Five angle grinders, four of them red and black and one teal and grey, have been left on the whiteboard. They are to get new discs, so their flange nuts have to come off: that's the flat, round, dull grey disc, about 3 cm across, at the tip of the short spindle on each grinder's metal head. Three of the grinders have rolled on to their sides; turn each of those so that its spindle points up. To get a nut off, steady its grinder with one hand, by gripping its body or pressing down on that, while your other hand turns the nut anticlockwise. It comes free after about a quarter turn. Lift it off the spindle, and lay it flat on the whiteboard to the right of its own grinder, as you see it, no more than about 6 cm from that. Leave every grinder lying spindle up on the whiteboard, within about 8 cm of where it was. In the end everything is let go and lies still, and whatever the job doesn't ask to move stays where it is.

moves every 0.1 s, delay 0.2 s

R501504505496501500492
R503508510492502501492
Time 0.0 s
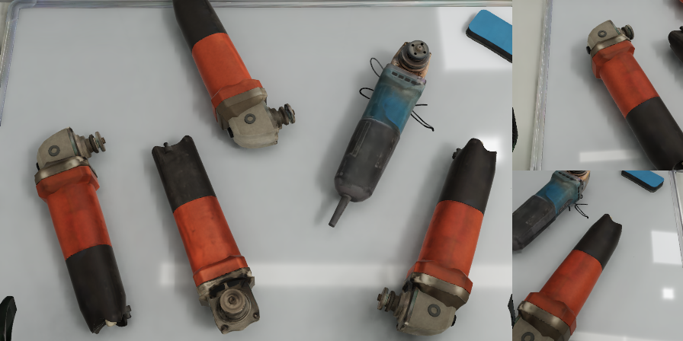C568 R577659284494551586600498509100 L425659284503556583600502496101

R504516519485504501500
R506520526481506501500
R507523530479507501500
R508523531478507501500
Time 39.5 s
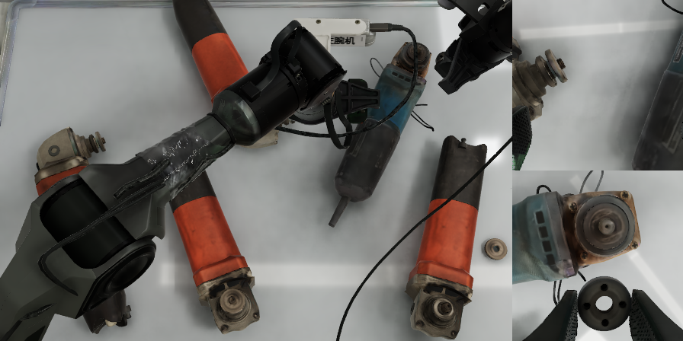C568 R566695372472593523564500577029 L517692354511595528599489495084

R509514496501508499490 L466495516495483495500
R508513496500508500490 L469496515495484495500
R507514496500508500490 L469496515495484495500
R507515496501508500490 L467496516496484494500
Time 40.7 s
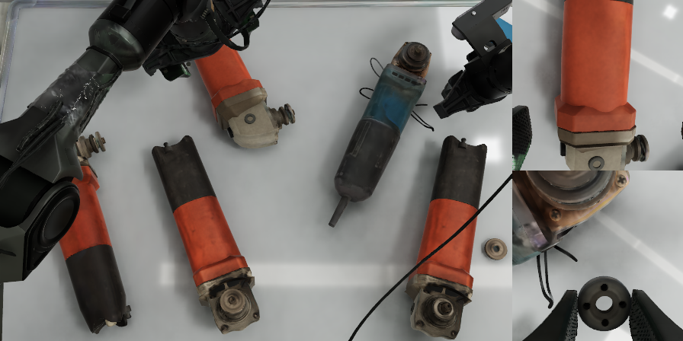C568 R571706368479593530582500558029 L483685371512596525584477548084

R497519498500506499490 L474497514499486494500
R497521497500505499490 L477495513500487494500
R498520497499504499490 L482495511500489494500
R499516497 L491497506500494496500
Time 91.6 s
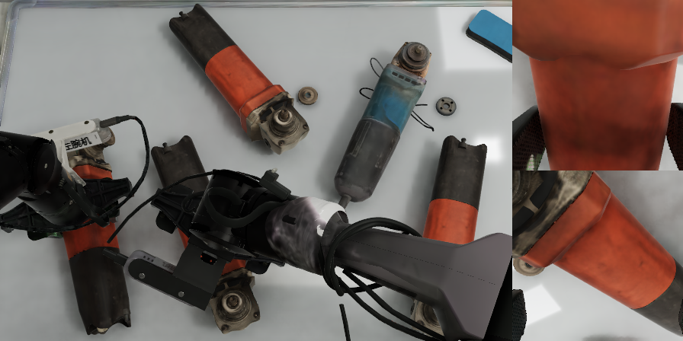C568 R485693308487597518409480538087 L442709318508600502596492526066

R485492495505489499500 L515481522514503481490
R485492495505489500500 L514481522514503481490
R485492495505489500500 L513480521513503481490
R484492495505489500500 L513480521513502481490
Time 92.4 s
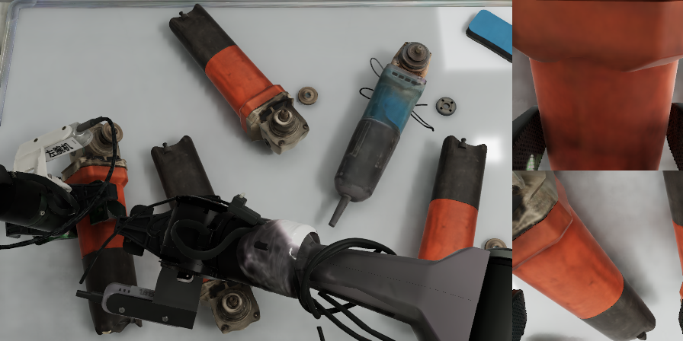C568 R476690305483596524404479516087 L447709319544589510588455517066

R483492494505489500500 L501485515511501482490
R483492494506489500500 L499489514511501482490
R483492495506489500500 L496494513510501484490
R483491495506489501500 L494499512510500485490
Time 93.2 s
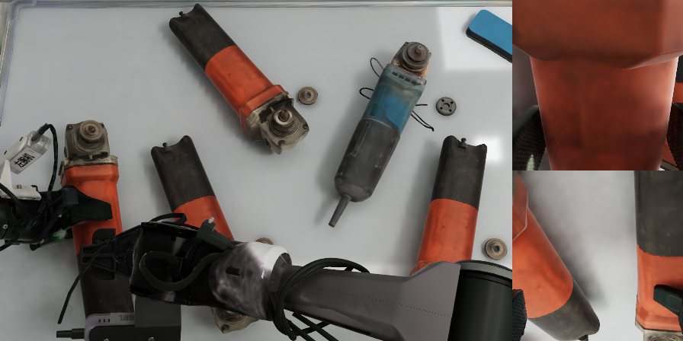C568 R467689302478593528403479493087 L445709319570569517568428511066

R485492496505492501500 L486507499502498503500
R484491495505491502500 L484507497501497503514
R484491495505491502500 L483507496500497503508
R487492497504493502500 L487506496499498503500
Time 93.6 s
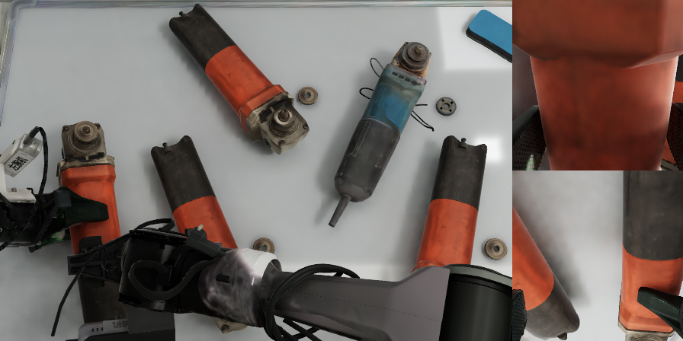C568 R463688300476593529403479485087 L443709319573566519565425511069

R489492498503494502500 L492502497500499501505
R490492498503495501500 L493500499500499500507
R491492498503495501500 L490500499
R492493497503496501500 L491500500
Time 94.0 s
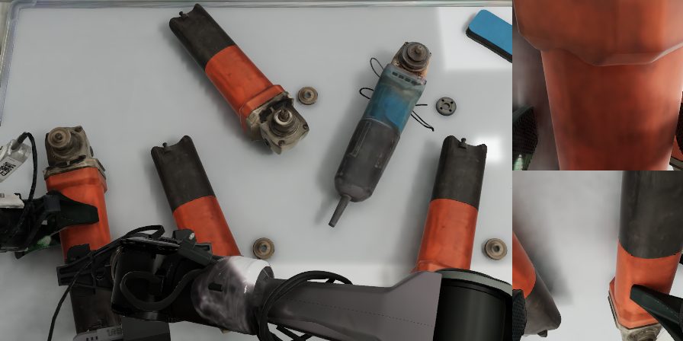C568 R461688299473592530405479478087 L439710318570568520567427513079

R494494498502497501500 L493500501
R495494499502498501500 L495501503
R496494500 L496501503
R496494500 L496501503
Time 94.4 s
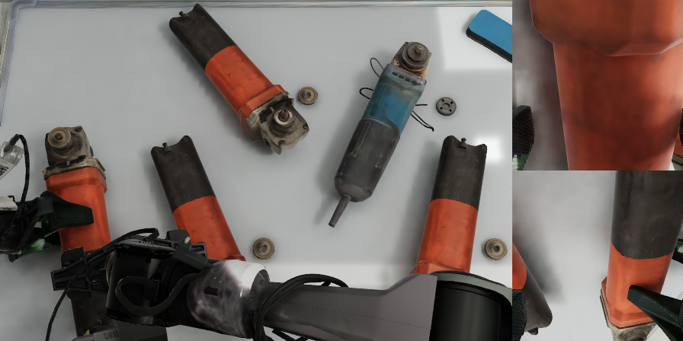C568 R459687299473591531405480476087 L438710317571568520567427513081

R496494499 L496501503
R496494499 L496501503
R497494499 L496501503
R498496500 L497501502
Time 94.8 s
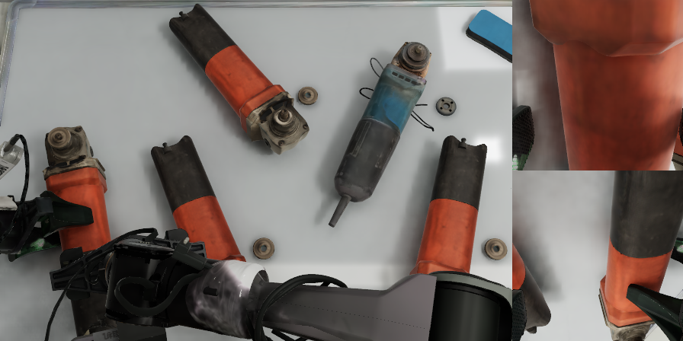C568 R459687299472591531405480475087 L437710317571568520567427513082

R499498500 L497501502
L497501502
L498501502
L498501502
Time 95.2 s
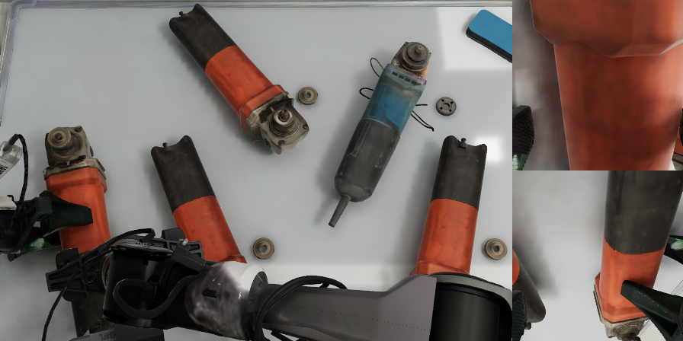C568 R458686299471590532406479474087 L437710317571568520566426513082

L498501502
L498501502
L498501502
L498501501
L498501501
hold
L503495502501499500514
L506489502500499500514
R498502501 L499483499500500502508
R494505502 L491479494500502503500
R491508503 L491473492498507503500
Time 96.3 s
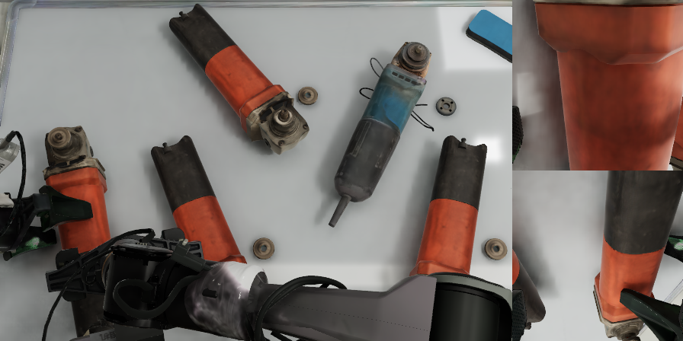C568 R458686299471590532406479474087 L436709318569569522568428515095

R490512503 L493471492497510504500
R489514504 L500470499495513508500
R488515505 L505471504494515511500
R488515505 L510473509493516513493
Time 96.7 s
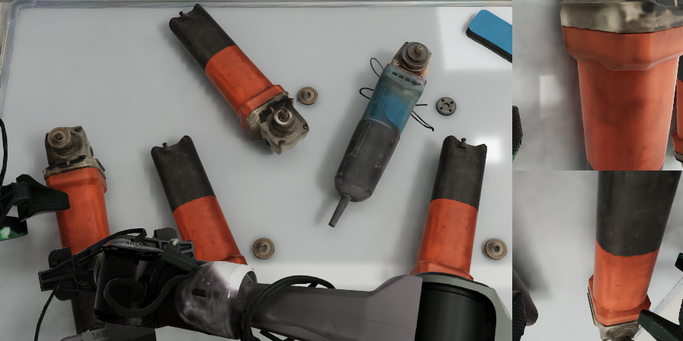C568 R455688299471590532406479474087 L428703320562576521575435513095

R489514505499501499500 L512475511493516514493
R490514506 L513477511493516515482
R490513506 L512478511493515516485
R492514505499502499500 L512482510494514517479
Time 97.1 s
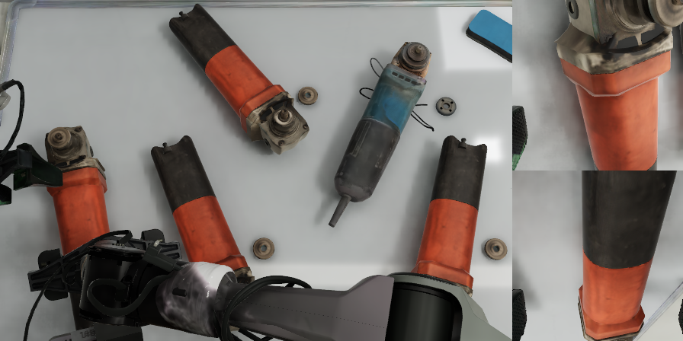C568 R451692300471590532406479473087 L427696328549587511587450505086

R492514505 L512486509494513518486
R493514505 L513492508495512519481
R494513505 L512495507495511518487
R497510504499502500500 L510498501496508513493
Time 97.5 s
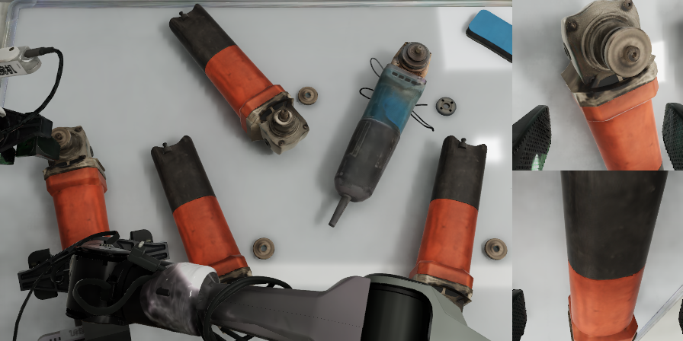C568 R447696301471590532406479473087 L428690336531595506595470493059

R498508504 L509499499496507512500
R499506504 L508500497496506511500
R498506504 L509500498496506510500
R498505504 L508500497496505509500
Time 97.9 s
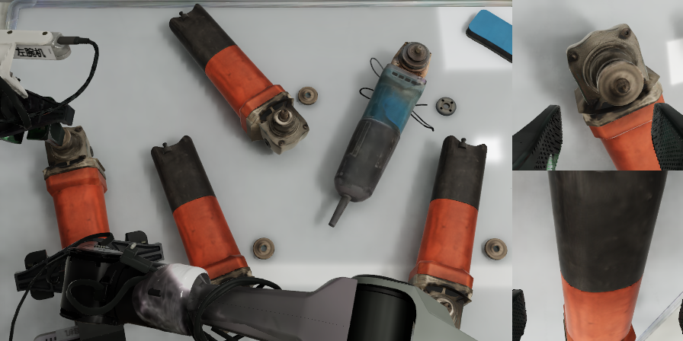C568 R445698301471590532406479474087 L430688341515599505598486486049

R499504504 L507501494496504507500
R500504504 L507501493496504507500
R501503503 L507502494496505507500
R501503503 L508502496496505508500
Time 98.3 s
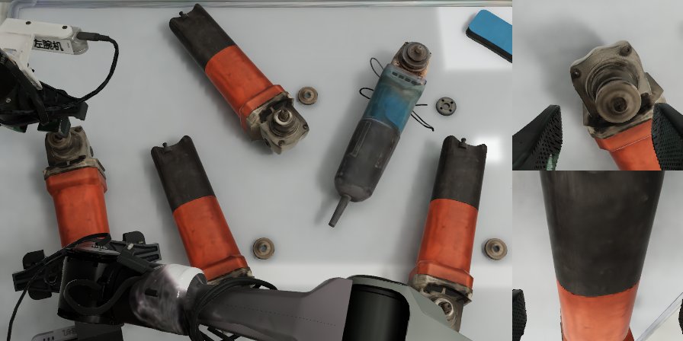C568 R444699302471590532406479474087 L431688344507600506598494483049

R501503503 L506502493496504506500
R501503503 L505501490496503504500
R500502503 L504501488495502502500
L504501488495502502500
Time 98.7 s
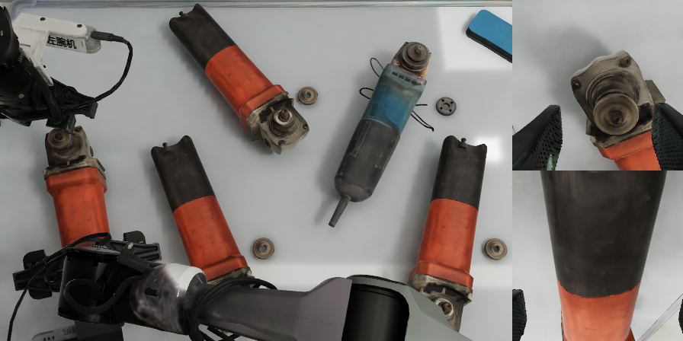C568 R444699302471590532406479474087 L432688346501600506598501481049

L504501488495502501500
L504501488495502501500
L503501490496502501500
L502501493497502501500
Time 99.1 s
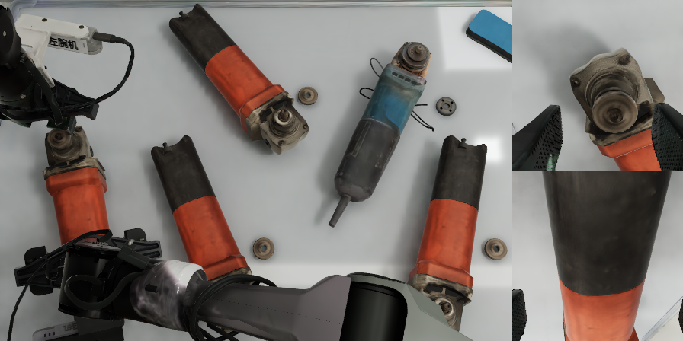C568 R444700303471590532406479474087 L432689345500600505598501480049

L501500496
L500500498
hold
hold
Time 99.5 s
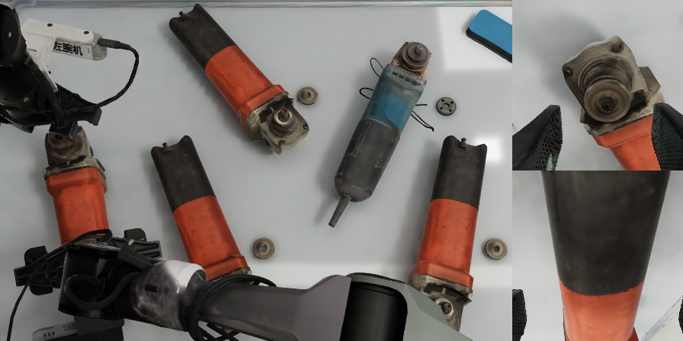C568 R444700303471590532406479475087 L433689343499600502598501479049

hold
R497512503 L500510500
R494524507500501500500 L501520499499500500500
R492529510 L501523499
R491528511 L501521502
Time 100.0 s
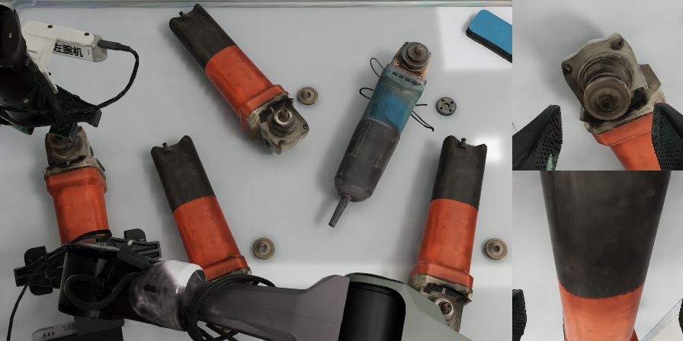C568 R444701303472591532405479475087 L433690342499600501598501478049

R492516508 L501512503
R493508505 L501506504
R494503504 L501503503
R494501502501499502492 L501503503
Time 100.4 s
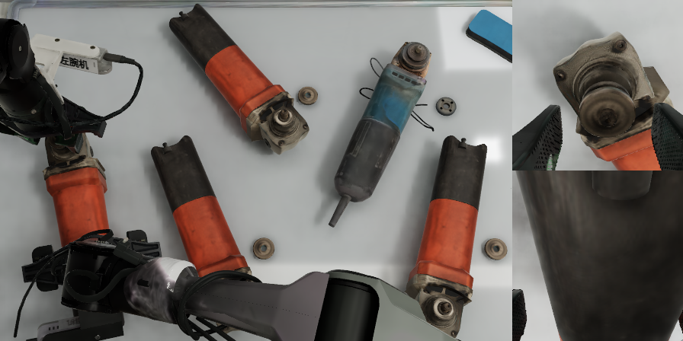C568 R443711306474591531405480477087 L433695342499600500598501478049

R496500501501499501492 L501503503
R497499501 L500503503
R497498501 L500502502
R498499501
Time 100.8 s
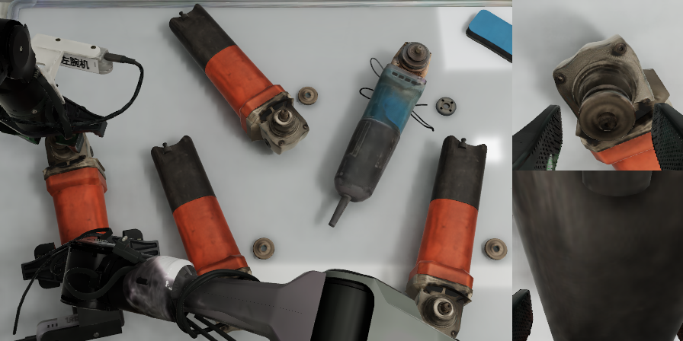C568 R442711307473591531405480477080 L433695342499600500598501478049

hold
R499499500501499501494 L500500500500500500494
R499500500501499501494 L500500499500500500494
R500500500
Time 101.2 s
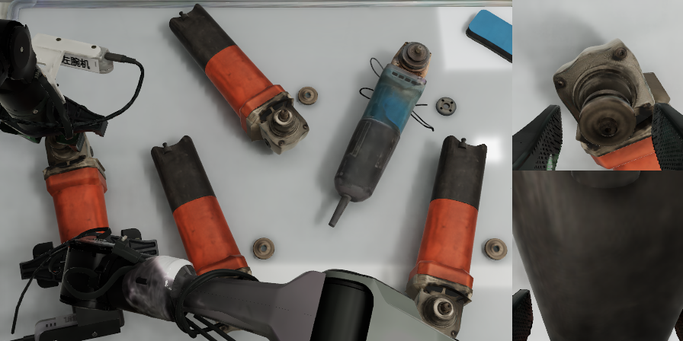C568 R441711307472591532405479477078 L433696343499600501598501478048

hold
hold
R500497501
R499496501501500500460 L500499501500500500460
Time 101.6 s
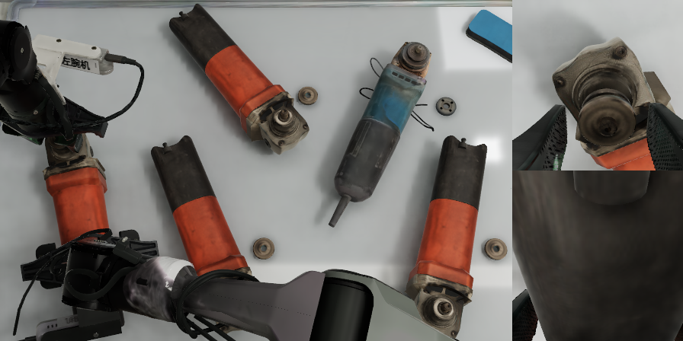C568 R441712307472591532405479476074 L433696342499600500598501478044

R499497500500500500460 L500499500500500500460
R501498501500500500460 L500499500500500500470
R501498501500500500460 L500499500500500500470
R501498501500500500460 L500499500500500500470
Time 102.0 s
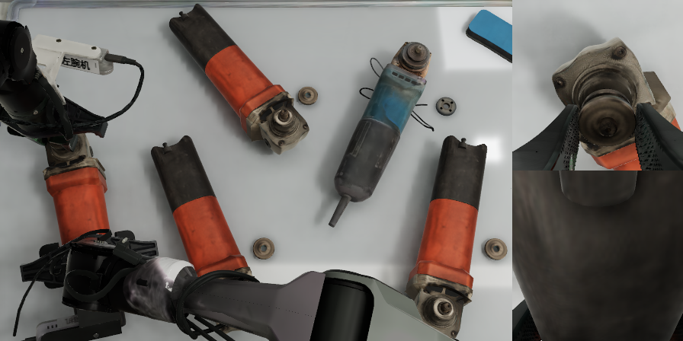C568 R441712306471590532405479476065 L433696342499600500598501478030

R501498501 L500500500500478499490
R501498501 L500500500500457499490
L500500501500440499490
L500499501500435498490
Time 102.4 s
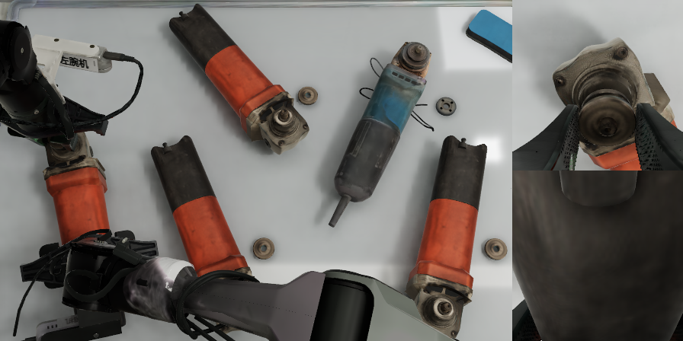C568 R441712306471590532405479476065 L433696342499600500599501488030

L500499500499433498490
L499500500499433498490
L499500500499434499490
L499499501499434499490
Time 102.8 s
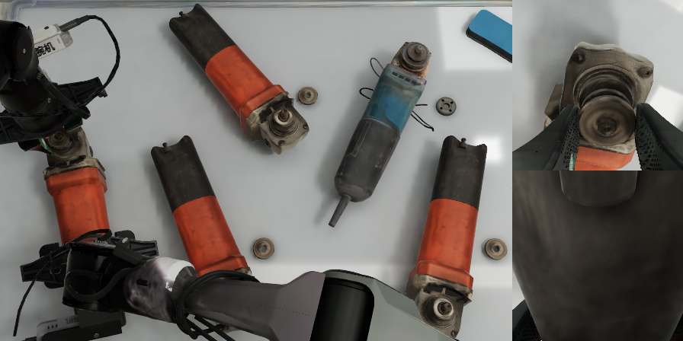C568 R441712306471590532405479476065 L433696342500600500583500556030

L499498501499447499490
L499498501499461499490
L499497500499472500490
L499496500499475500490
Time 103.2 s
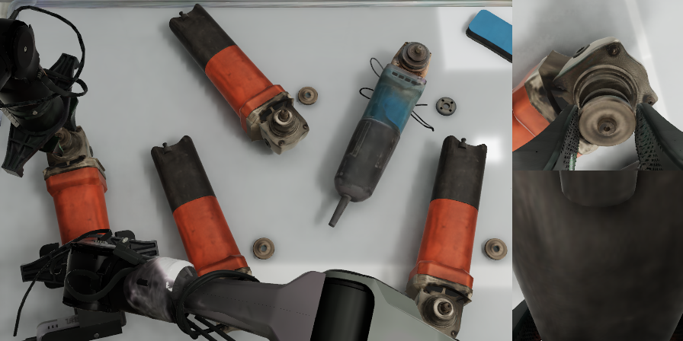C568 R441712306471590532405479475065 L433696342501600500530500595030

L499492500500482500490
L499490500500491500490
L499490500500497500490
L499489500
